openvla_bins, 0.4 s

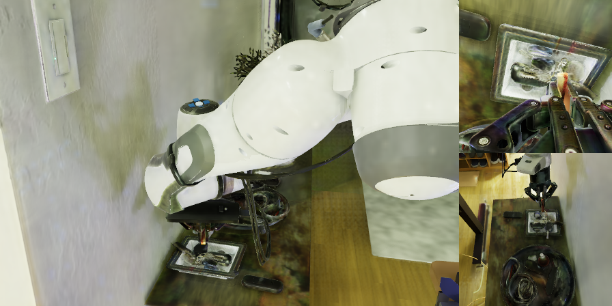R -59 186 961, -1 79 62, -100 -2 0, 10. Camera 622, 0 -93 -36

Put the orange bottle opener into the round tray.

137 115 163 132 122 127 1
